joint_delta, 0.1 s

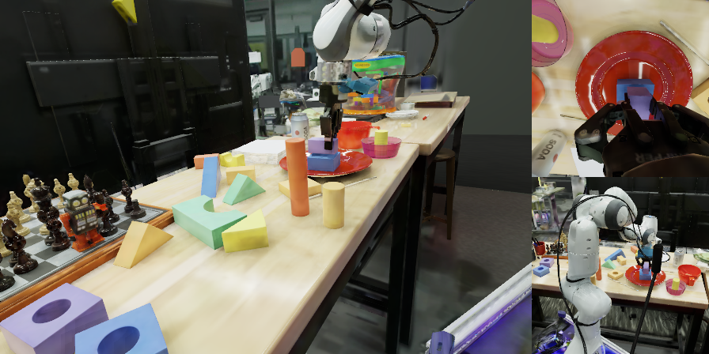R joints -10 5 11 -128 1 136 -30, 549 18 72, 5 3 -100, -51 86 0, 35. Camera -72 596 275, 82 -48 -32, -52 -85 -8

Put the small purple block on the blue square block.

R500503500498498505502465
